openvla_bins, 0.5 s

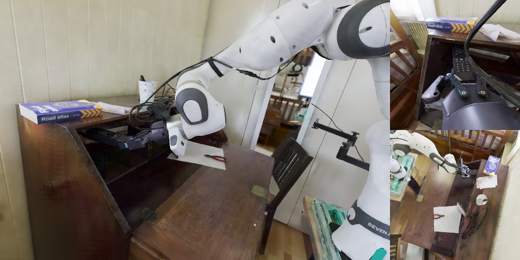R -235 44 647, -95 26 20, 12 -29 95, 55. Camera 461, 17 -93 -32

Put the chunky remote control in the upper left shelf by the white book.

84 124 134 128 128 129 43
